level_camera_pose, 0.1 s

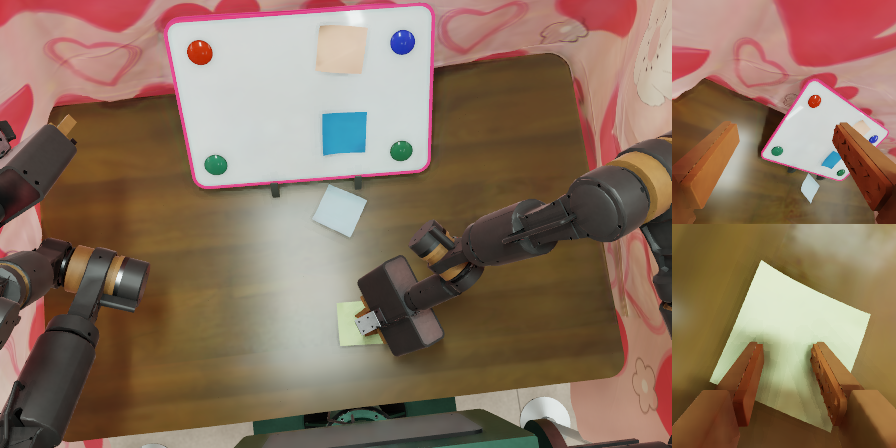R 52 1115 24, -45 86 -22, -45 -1 89, 26. L -351 760 244, 11 65 75, 82 -49 30, 53. Camera 1132, 0 98 17, 100 0 0
R513779256455586478455499589026 L412690311511565575582451530053

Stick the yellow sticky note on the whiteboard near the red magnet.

R515779255455587478454499589026 L412690311511565575582451530052
